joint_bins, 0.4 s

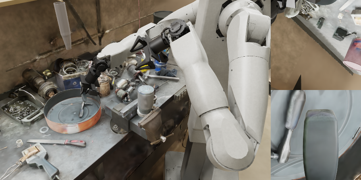R joints -58 -14 76 75 42 -32 63, 701 96 152, 51 7 -86, 75 45 49, 17. L joints 11 57 -11 -154 -60 -4 91, 404 210 431, 79 -3 -61, -30 84 -44, 89. Camera 322 976 833, 9 -80 -59, -99 -11 0

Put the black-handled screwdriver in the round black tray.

132 151 110 87 124 122 97 0 128 128 128 128 128 128 128 252
